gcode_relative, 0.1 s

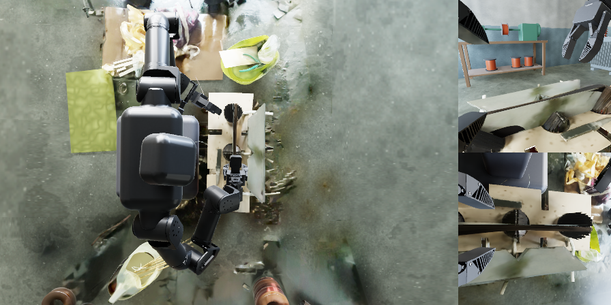R 285 -38 190, 1 39 -92, 100 0 1, 59. L 216 203 189, 81 -49 -31, -26 16 -95, 94. Camera 213 11 1996, 2 1 -100, 100 1 2

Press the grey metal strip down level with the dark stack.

T1 G91 G1 X0.3 Y-0.3 Z0.3 A0.0 B0.0 C0.0 S59.9
